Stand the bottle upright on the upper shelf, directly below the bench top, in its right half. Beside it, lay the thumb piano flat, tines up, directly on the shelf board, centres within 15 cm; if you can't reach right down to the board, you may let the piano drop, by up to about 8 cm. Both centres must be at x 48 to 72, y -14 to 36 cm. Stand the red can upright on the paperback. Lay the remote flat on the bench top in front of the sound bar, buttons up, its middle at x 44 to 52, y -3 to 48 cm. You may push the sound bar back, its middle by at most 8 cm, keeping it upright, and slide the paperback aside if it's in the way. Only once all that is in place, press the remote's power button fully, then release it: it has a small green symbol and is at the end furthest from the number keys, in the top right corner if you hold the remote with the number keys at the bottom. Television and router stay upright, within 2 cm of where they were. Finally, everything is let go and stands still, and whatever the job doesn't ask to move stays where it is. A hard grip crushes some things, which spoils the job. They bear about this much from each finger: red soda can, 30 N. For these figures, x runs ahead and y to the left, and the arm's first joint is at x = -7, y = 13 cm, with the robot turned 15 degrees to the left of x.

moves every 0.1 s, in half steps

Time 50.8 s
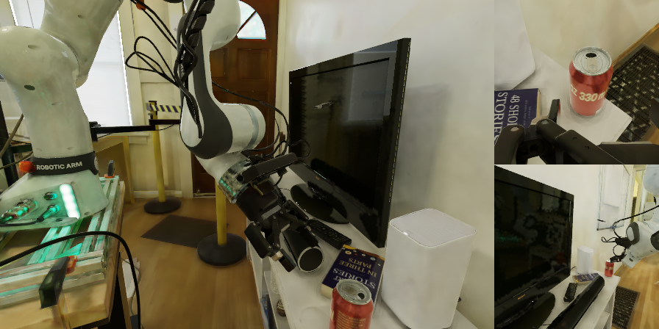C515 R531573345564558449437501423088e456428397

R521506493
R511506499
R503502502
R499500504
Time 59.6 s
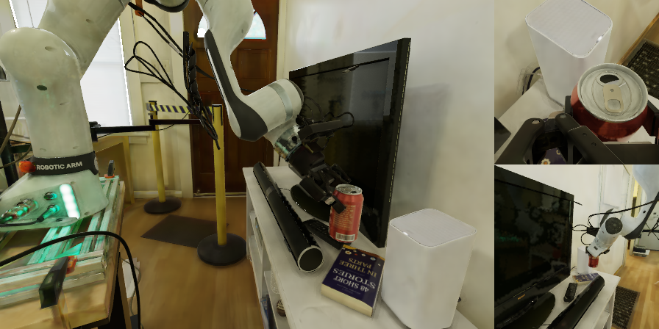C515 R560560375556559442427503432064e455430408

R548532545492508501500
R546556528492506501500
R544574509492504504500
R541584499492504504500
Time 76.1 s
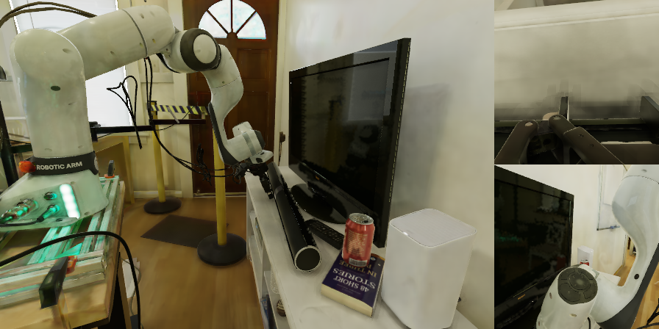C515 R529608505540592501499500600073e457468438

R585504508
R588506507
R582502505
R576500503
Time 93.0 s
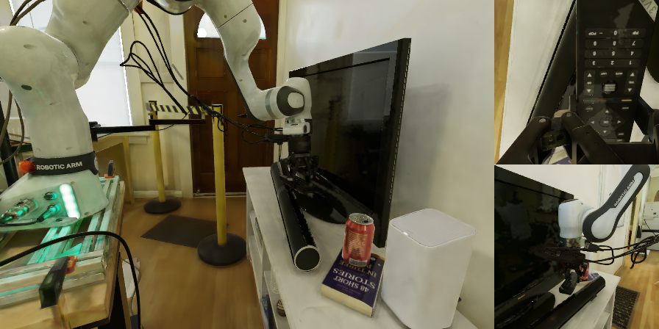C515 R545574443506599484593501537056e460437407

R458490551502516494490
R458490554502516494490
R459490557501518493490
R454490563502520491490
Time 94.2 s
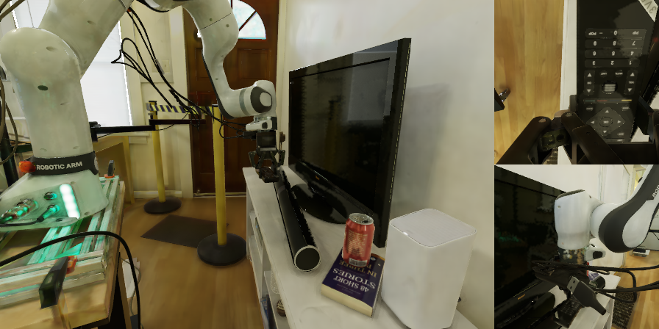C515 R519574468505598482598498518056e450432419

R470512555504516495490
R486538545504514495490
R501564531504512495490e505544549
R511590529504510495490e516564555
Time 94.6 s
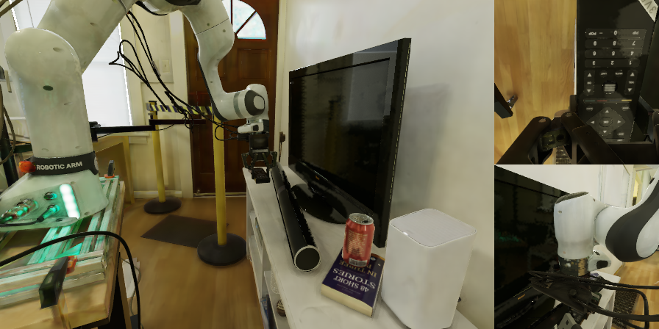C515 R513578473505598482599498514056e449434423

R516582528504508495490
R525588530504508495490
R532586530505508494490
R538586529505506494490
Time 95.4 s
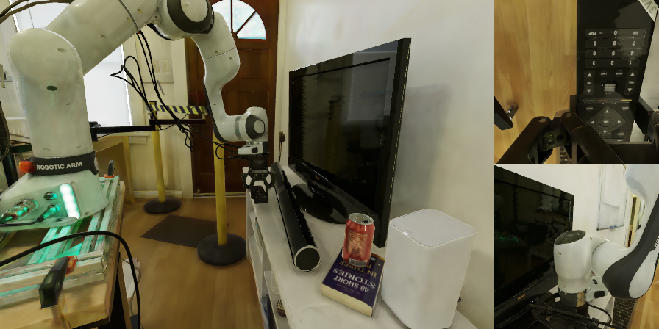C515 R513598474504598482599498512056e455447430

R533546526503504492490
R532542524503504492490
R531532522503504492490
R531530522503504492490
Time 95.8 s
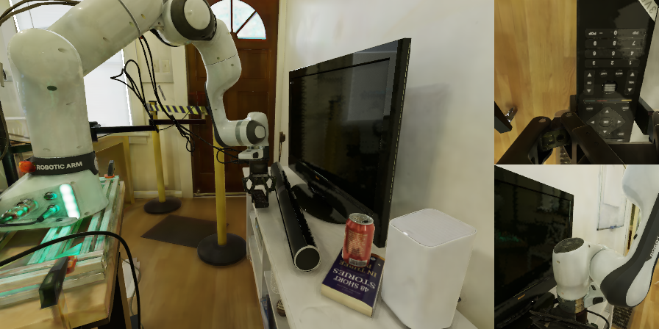C515 R513602474504598482599499512056e456451431

R530528520503504492490
R530530520503504492490
R530532520503504492490
R528528522503502492490
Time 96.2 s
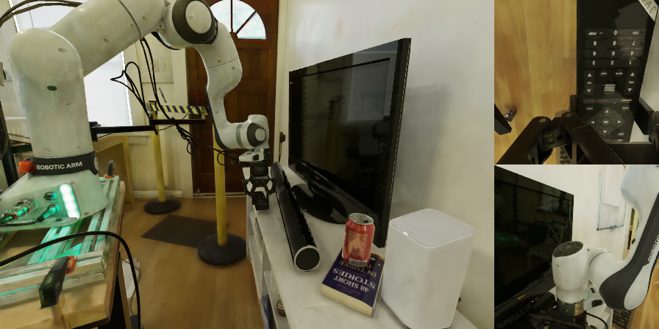C515 R514605474504598482599498512056e456452432

R527522521503502492490
R527518521503502492490
R528514519503502492490
R527512518503504492490
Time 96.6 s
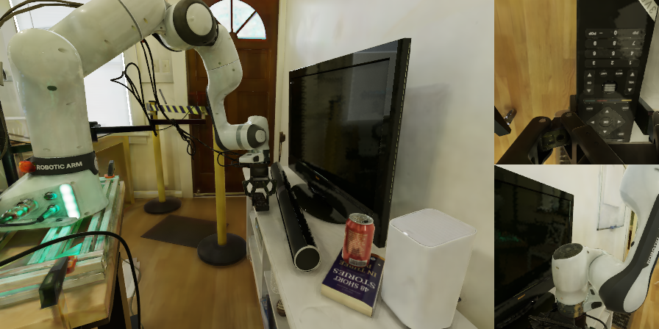C515 R514606475504598482599498512056e457454432

R527512518503504492490
R521512516502502494490
R513510513
R507506508
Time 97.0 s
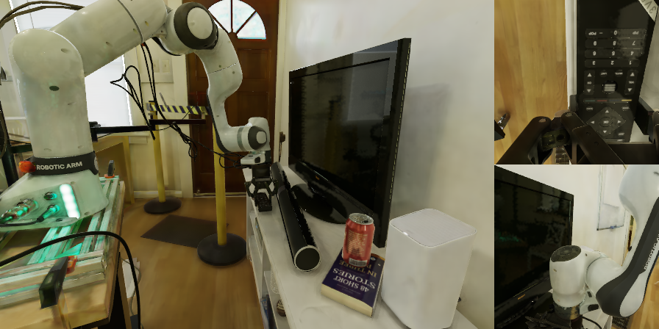C515 R517607477507598483599495511056e456456434

R503502502
hold
R498500496
R498500496
R497500498
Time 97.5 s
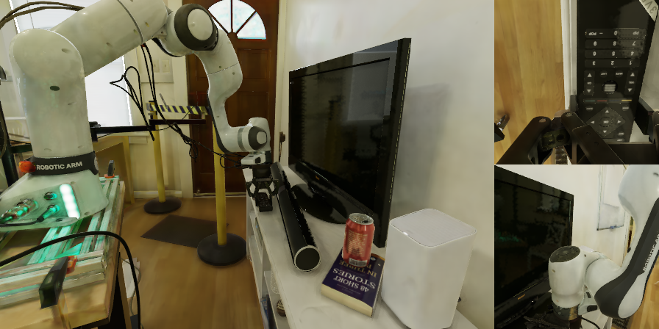C515 R518607477507598483599495511056e456456434

R497500498499500502514
R497500498499500502510
R497500498499500502510
R497500498
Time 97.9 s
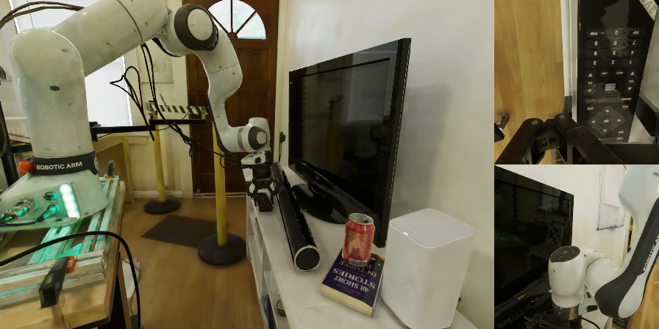C515 R518607477507598483599495511066e456456434

R497500498
R497500498
R497500498
R497498498
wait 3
R496478502
R495456506
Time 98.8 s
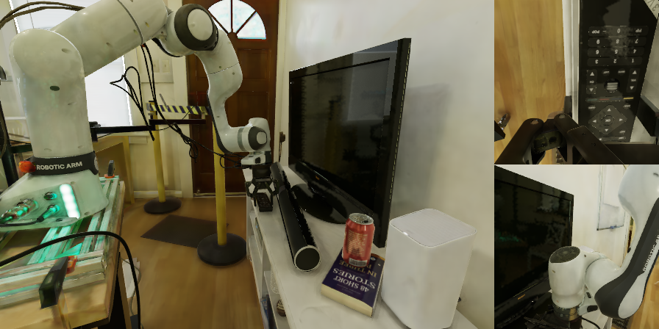C515 R517607477507598483599495511065e456456434

R493426502503500502500
R488402493506500505500
R482416471509500507500
R478438453511498509500
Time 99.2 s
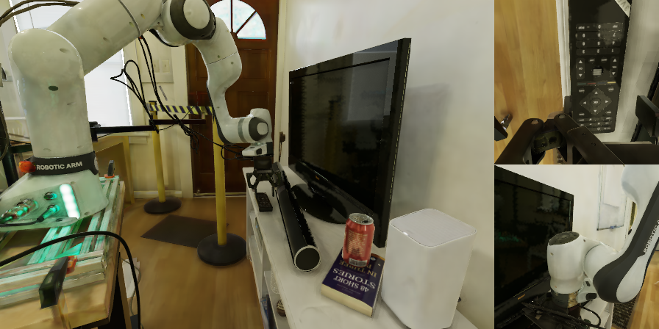C515 R518598477506599485599496509065e455449431

R476462443511498509500
R478478450512496507500
R480486470512496504500
R482488481513496503500
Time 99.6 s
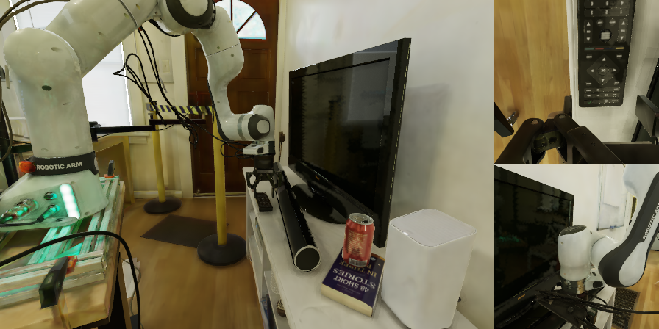C515 R517596469502599488600499509065e457445425

R484488488512496501500
R486488489512496501500
R490488487512496501500
R491488485512496501500
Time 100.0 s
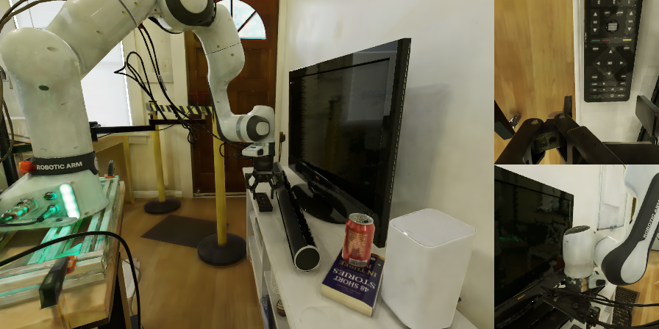C515 R516596466500600490600501509065e458444423

R493488487512496501500
R492486494510498500500
R493486499508498499500
R492484504507496498500
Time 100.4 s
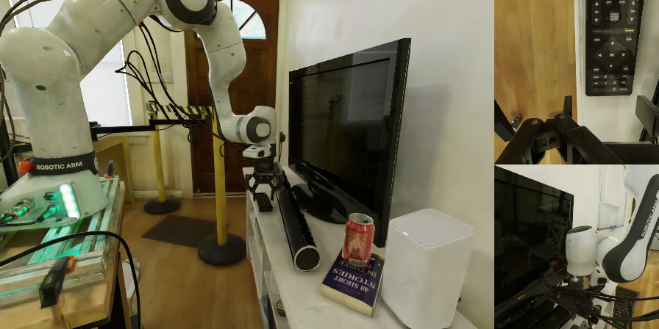C515 R516596464499600492600502509065e459443420

R492484507507496498500
R494484505506496499500
R494486501
R497490498
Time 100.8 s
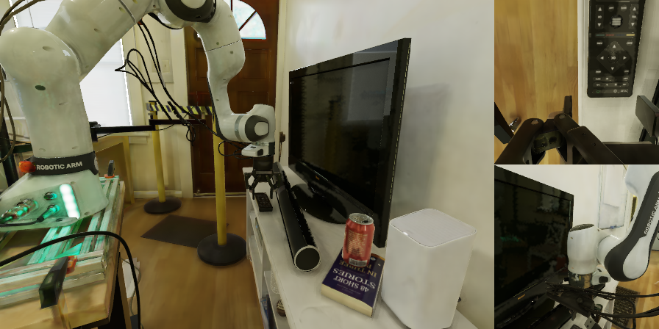C515 R515595465500600494599501510065e458442420

R498496499
hold
hold
R500504503
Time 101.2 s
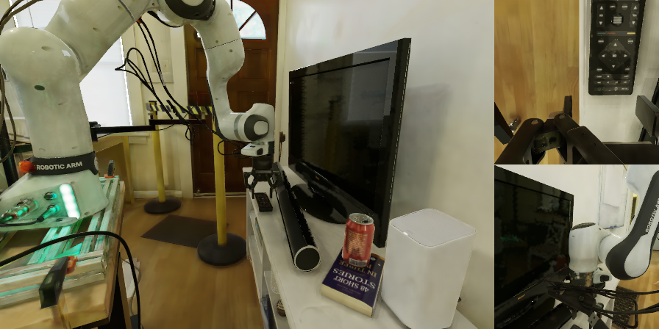C515 R515594465500600495599501511065e458441419

hold
R502502501
R502502501
R502502501
R502502501
R502502501
R502502501
R502502501
R502502501
R502502501
R502502501
R502502501
R502502501
R502502501
R503510502500500500460
R505516504500502500460
R505520504500502500460
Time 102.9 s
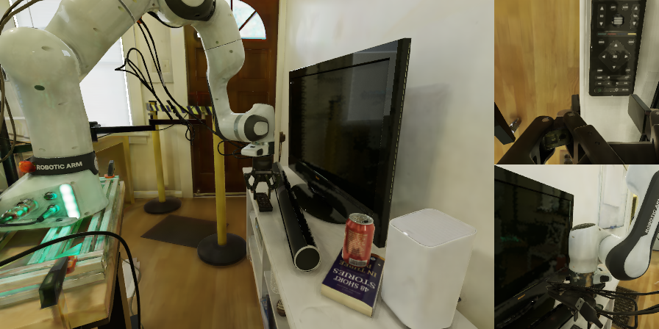C515 R514595465499600495599501510047e458442419

R506524505498502499460
R506522505500500497460
R506520505500500497468
R506520502500502497477
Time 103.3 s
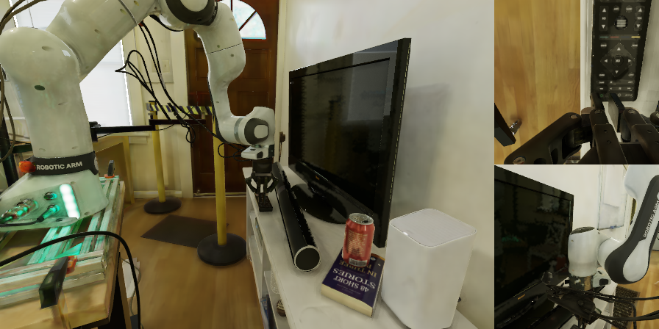C515 R514597465499600495599502510008e459444420

R507518501500502497487
R507516501
R507512501
R508510499
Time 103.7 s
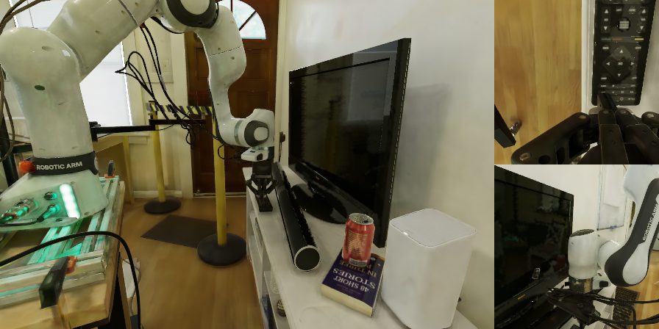C515 R514599466499600495599502510000e460445420

R508506499
R508506499
R508504499
R508504499
R507504498
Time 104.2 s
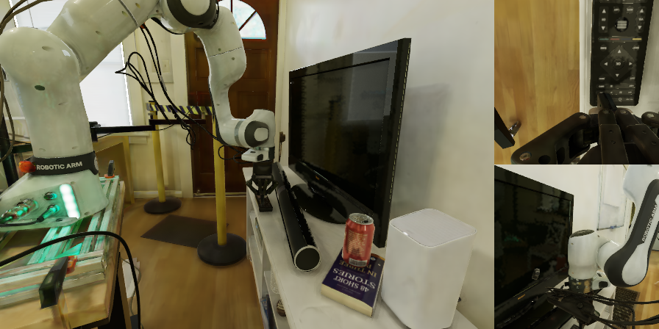C515 R515599466499600496599501510000e460445420

R506504499
hold
hold
hold
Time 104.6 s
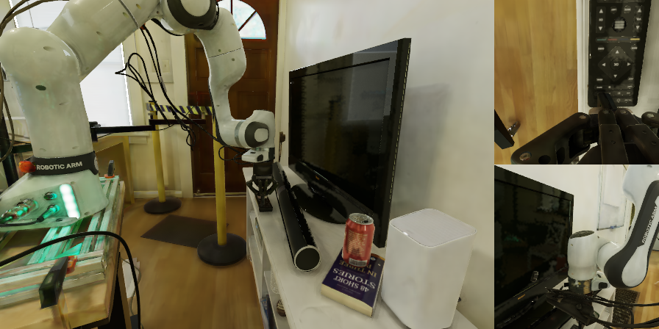C515 R515600466500600495600501509000e460446421

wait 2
R498502499
R498504499
R498506499
R500508500
R500510500
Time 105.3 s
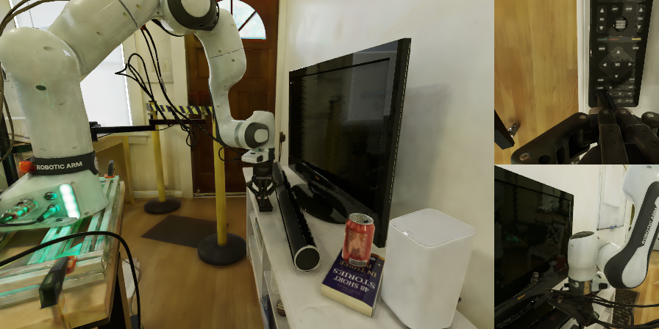C515 R515601466500600495600501509000e460446421

R500510500
R501510498
R501508498
R502508501
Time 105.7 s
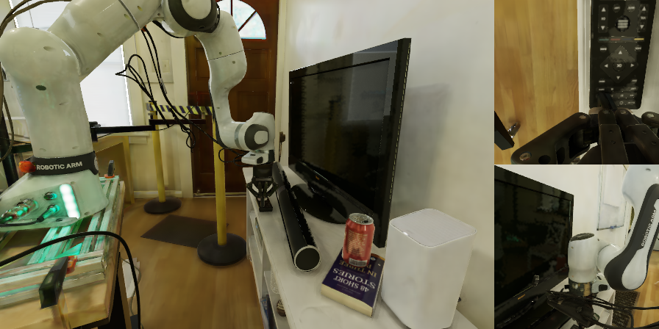C515 R515602466500600495600501509000e460447422

R502508501
R502510501
R502512501
R502514501
R502516501
R500500500
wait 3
R500504500
R500508500
R500508500
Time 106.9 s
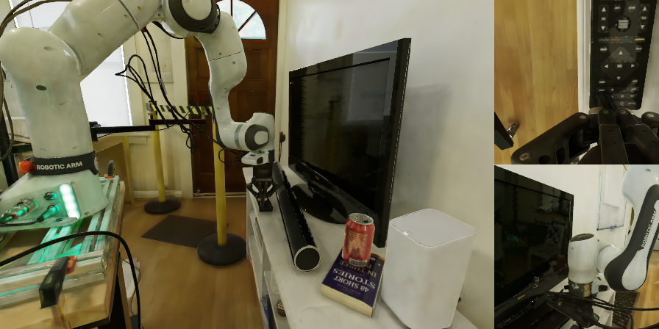C515 R515602466500600495600500509000e460447422

R500508500
R500508500
R500508500
R500508500
R500506500
R500506500
R500506500
R500506500
R500506500
R496472499
R493436499
R493438499
R490442497
R481456492
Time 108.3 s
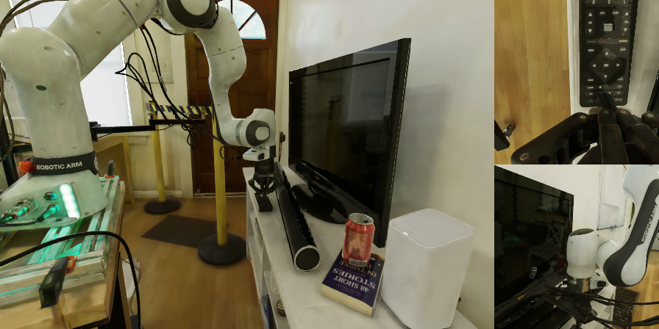C515 R517598467502600496600498510000e459445421

R476468489
R475472490498500506500
R479476491
R486480492
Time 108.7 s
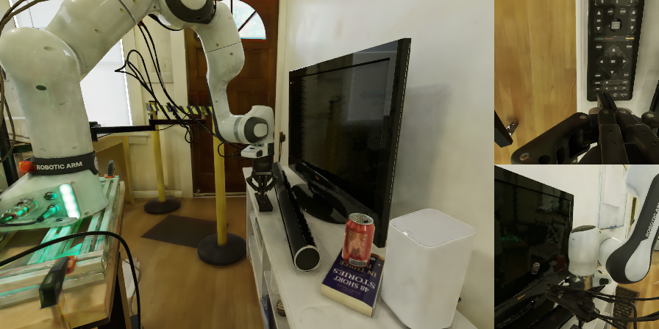C515 R515595466501600495599499510000e458442420

R494488495
R498496496
hold
R502506501
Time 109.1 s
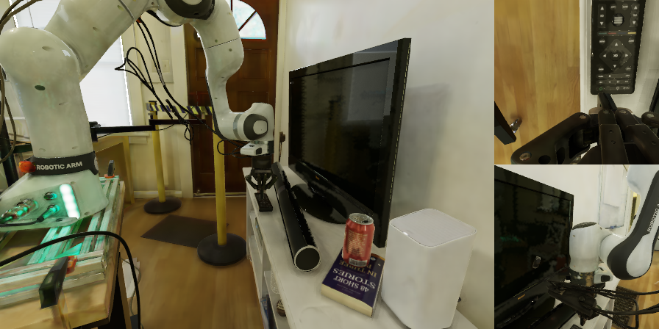C515 R514594465500600495600500509000e457441419

R502506504
R502504504
R502504504
R503504502
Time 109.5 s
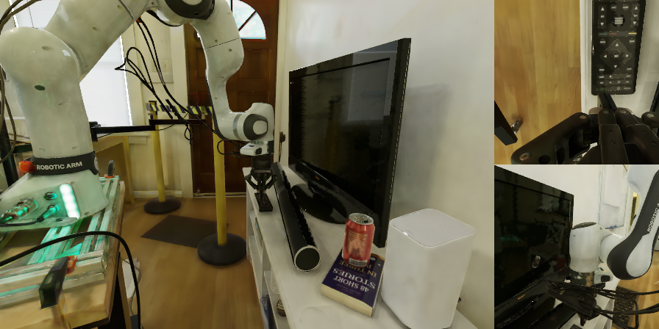C515 R514594465500600495600501509000e457441419

R503504502
R503504502
R503504502
R503504502
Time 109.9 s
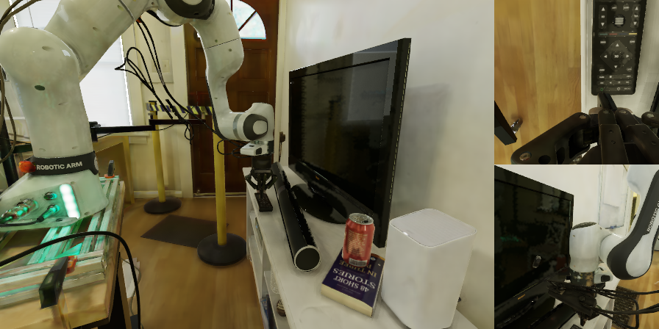C515 R514594465500600495600501510000e457441419

R503504502
R503504502
R505504504
R505504504
R503502502
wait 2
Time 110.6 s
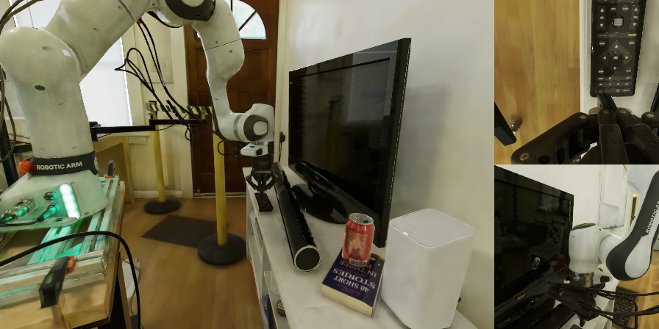C515 R514594465500600495600501510000e458441419

hold
hold
R491470498500500500540
R481440498500500500540
R471408495500500500540
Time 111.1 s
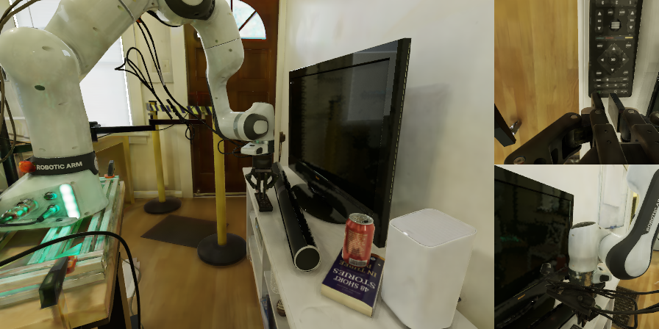C515 R514592467500600496600500509017e457439419

R459386488497500500540
R455380480497500500540
R451386475497500500540
R458418473499502502540
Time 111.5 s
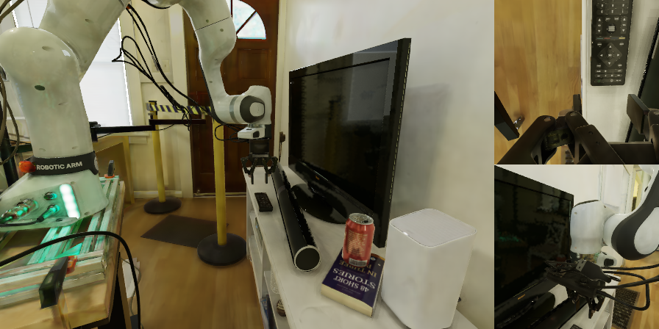C515 R511578468501600496600500510054e451430416

R465448473499502502538
R474472475499500502529
R479486478499500502520
R483490482499500502510
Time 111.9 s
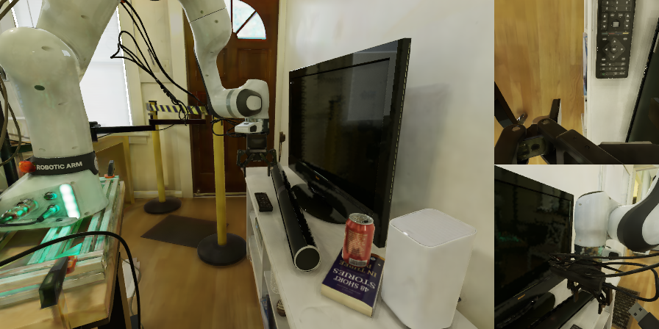C515 R509575466500600495600500509087e448426415

R487488485
R490486487
R493488492
R496492495
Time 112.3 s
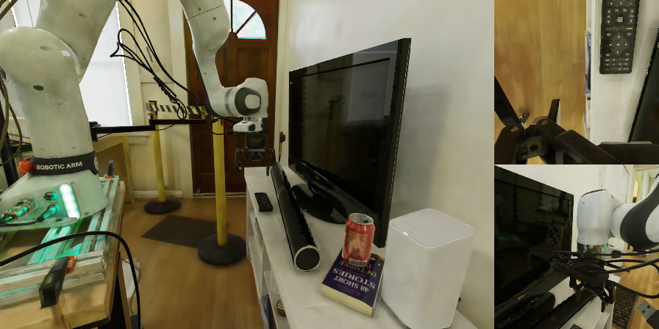C515 R508573465500600495600500509088e447425413

R497496498
hold
hold
R502504501
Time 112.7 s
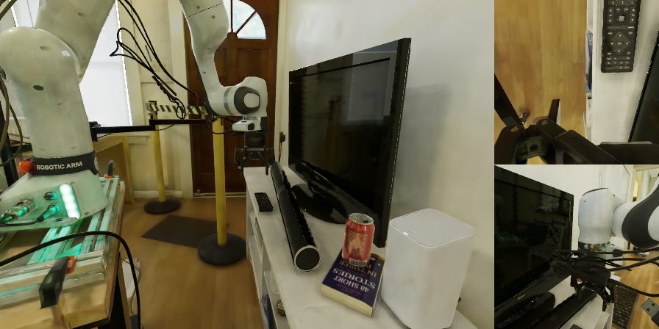C515 R507573464500600495600500509088e446424413

R503502502
R503502502
R503502502
R503502502
R503502502
R503502502
R503502502
R503502502
R503502502
R503502502
R503502502
R502504501
R502504501
R502504501
R502504501
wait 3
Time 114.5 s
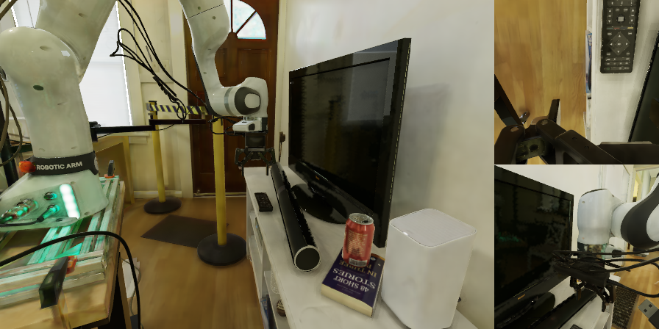C515 R508573465500600495600501509088e447425413

hold
hold
hold
hold
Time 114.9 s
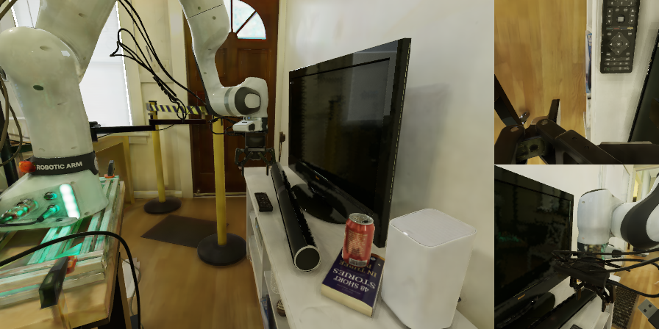C515 R508573465500600495600501509088e447425413

hold
hold
hold
hold
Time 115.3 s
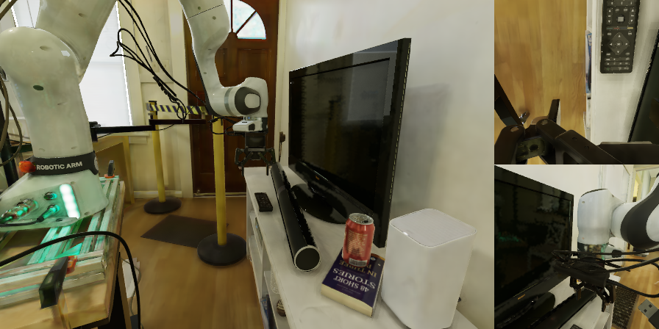C515 R508573465500600495600501509088e447425413

hold
hold
hold
hold
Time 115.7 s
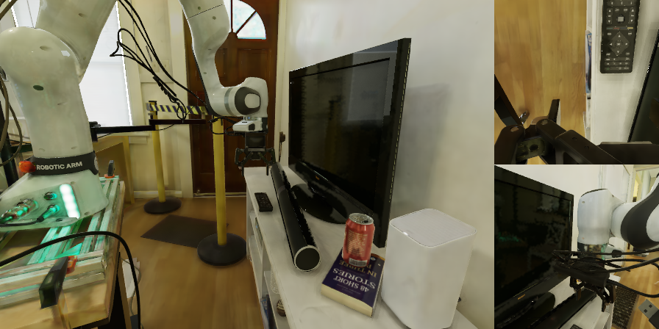C515 R508573465500600495600501510088e447425413

done
